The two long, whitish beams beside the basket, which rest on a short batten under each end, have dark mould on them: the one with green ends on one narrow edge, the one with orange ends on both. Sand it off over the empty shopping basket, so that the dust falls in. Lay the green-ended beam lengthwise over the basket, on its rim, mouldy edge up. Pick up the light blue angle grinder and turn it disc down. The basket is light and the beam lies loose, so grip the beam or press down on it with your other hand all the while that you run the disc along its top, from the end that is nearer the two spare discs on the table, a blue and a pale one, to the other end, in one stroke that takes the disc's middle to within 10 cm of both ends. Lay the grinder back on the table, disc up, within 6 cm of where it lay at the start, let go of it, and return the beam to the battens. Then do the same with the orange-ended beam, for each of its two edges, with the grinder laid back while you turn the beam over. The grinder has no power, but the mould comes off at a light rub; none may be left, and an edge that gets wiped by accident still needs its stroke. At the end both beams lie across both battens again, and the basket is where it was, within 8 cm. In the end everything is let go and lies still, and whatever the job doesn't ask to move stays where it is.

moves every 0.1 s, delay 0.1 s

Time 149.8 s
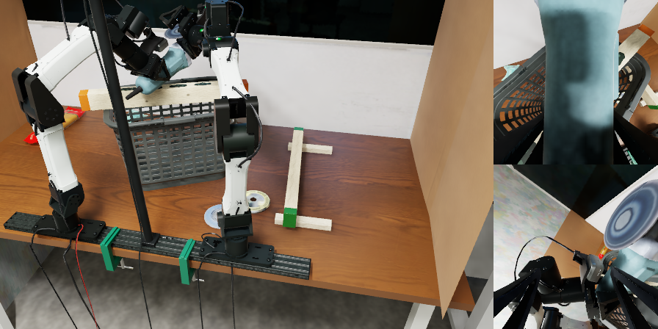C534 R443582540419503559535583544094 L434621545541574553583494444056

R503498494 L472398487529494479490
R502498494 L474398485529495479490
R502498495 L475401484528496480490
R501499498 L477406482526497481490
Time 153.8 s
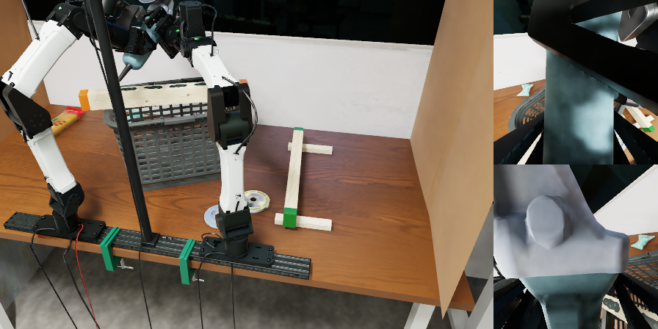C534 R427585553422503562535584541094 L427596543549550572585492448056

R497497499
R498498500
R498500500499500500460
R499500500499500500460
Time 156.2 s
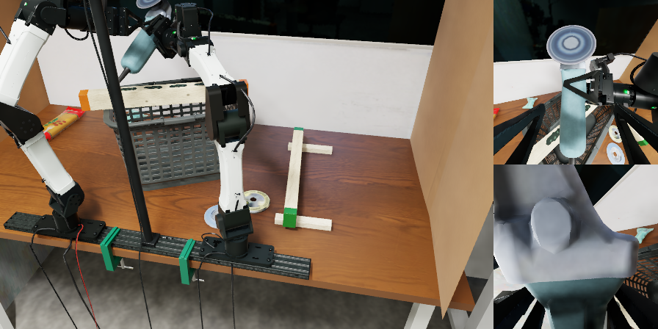C534 R424589555421508561535587535061 L418574533553527580585490448089

R521410455527501509490 L476566514475489487500
R521410455527501509490 L473584528470487480500
R521412455526501509490 L475607544463487473500
R521416455525501508490 L474621554460489467500
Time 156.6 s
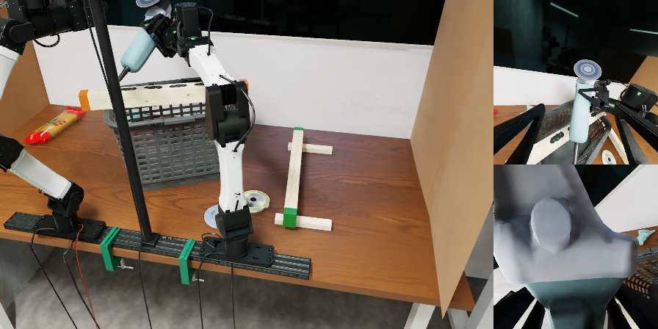C534 R424587555421505561534586537061 L398565523545499589585470457089

R528424456526501499490 L472634562457491461500
R533433459527501490490 L466641564457494455500
R540450465528501479490 L461646562458497450500
R542470474528501471490 L455650559459499445500
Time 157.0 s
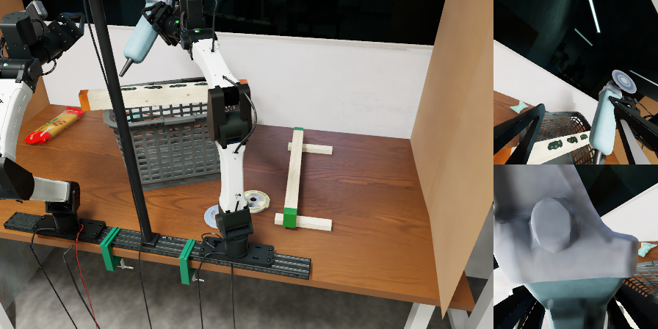C534 R429575549421500562539578550061 L382577528527483595572438469089

R541489484528500465490 L454654556460502442500
R539504493528499461490 L453657551461505440500
R538513500528497459490 L462660546461508442500
R536521509527496458490 L470662541461511443500
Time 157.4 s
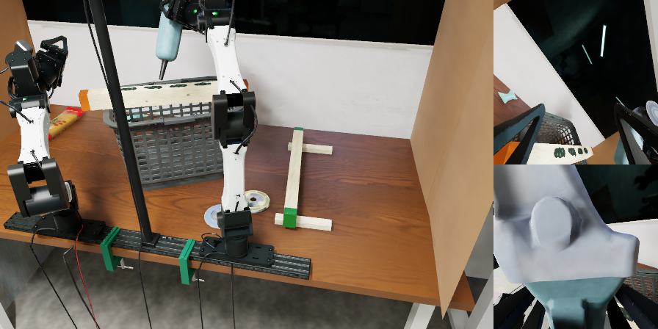C534 R446569543426510567564545563061 L367597534515475596543414471089

R537530518525497457490 L482638535463511454500
R538538525523497457490 L488615530464509464500
R540542530521498458490 L491596527467507473500
R542542531520499458490 L490592527469505478500
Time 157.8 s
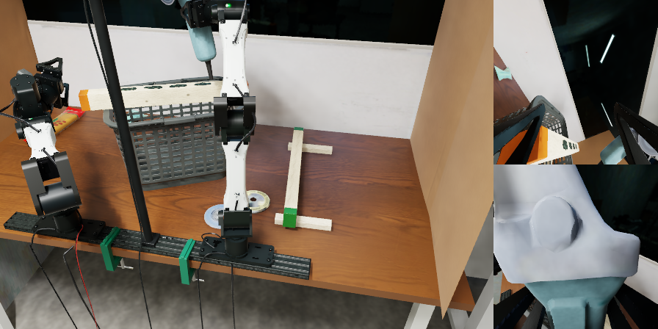C534 R461571542436519574574491566061 L363612537518477596517405474089

R543540531520500459490 L488592527469503480500
R543541531519500460490 L487593527469503481500
R543546532517501462490 L488585524471502483500
R544547529516503463490 L492566518478501487500
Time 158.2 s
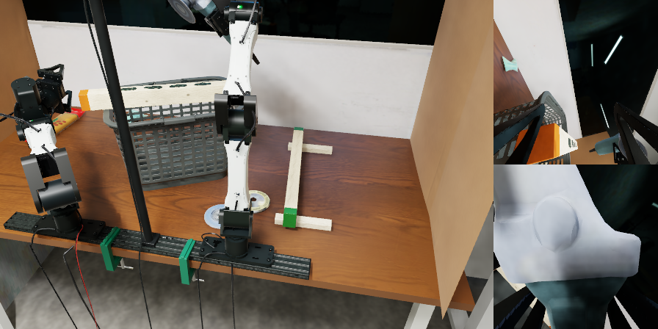C534 R476575551449520584561440551061 L362621540519486597508402484089

R542542523518504464490 L495545511485501491500
R538535517520504465490 L497528506491500495500
R533531510520504467490 L499515503495500497500
R529528506519503469490 L500507502497500499500
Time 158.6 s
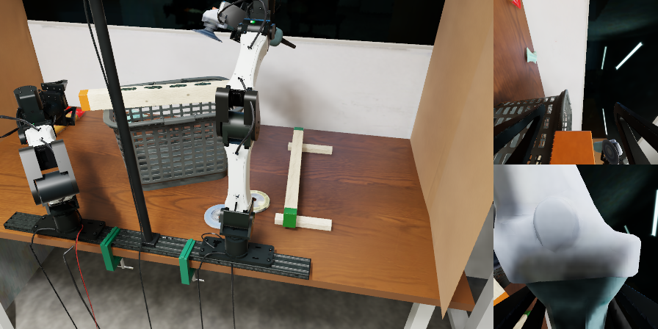C534 R492584562464514592532409526061 L361633543519498598499400498089

R523526503516503474490 L500503501
R520525502513503478490
R510522498506502488490
R503518494500501495490
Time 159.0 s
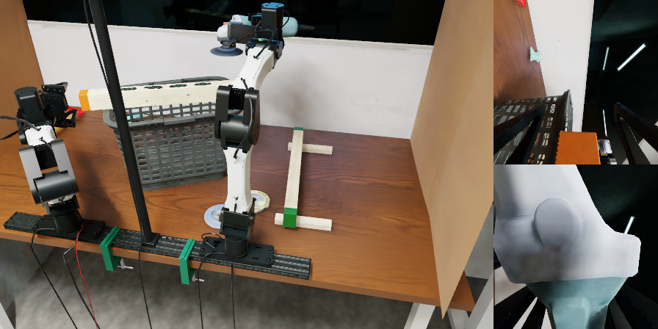C534 R502589567471501596502400502061 L360635543519500598498400500089

R499512491
R497506490498499503490
R497505490498499504490
R497505490498499504490
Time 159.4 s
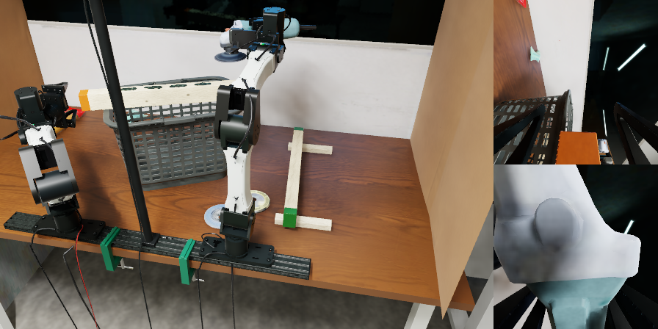C534 R503591567471502596497400501061 L360635543519500598498400501089

R498505492498499504490
R499505496498499504490
R500505500498499504490
R501506502498500503490
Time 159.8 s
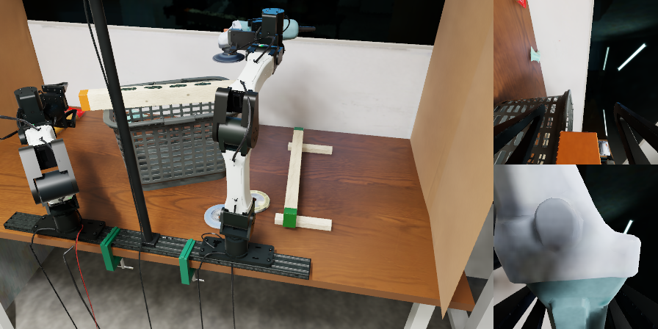C534 R502591564471501596499400501061 L360635543519500598498400501089

R501505503
R501504502
R501502502
R501501502
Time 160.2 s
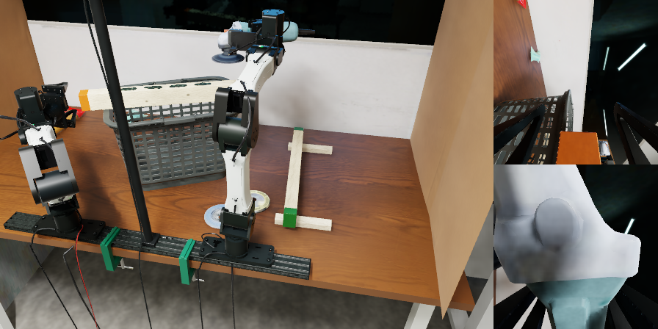C534 R502592564471502596501400502061 L361635543519500598499400501089

R501501502
R501501502
R501501502
R501501502
R501501502
R501501502
R501501501
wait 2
L503499499501502500500
L507499498501504500500
L516499494500509500500
L525500491500515500500
L532500488500520500500
L537498485501523500500
L534499485501521500500
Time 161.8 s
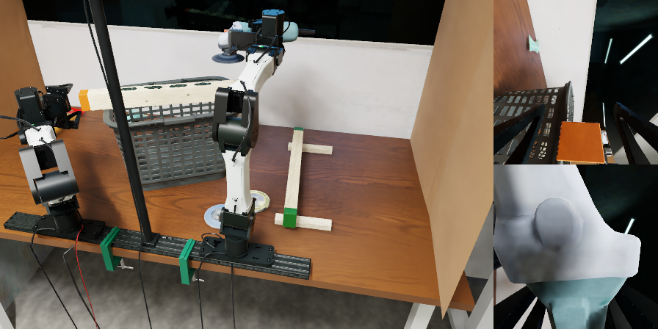C534 R502592564471502596501400502061 L366636542531501595498400502089

L529500487501518500500
L519501490500512500500
L512502493500508500500
L508501495500505500500
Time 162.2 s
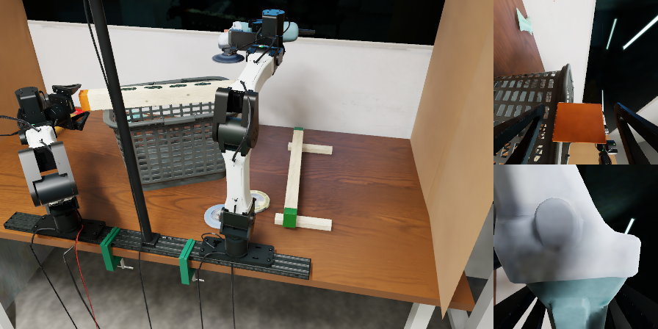C534 R502592564471502596501400502061 L373635539544500590498400501089

L506501497500503500500
L504501497500502500460
L504501497500502500460
L503501498500502500460
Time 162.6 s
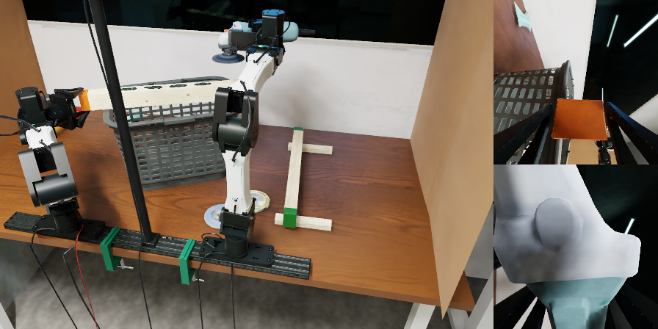C534 R502592564471502596501400502061 L374635539546500589498400501061

L502502499500501500460
L502502499500502500460
L502502499500501500460
L502502499
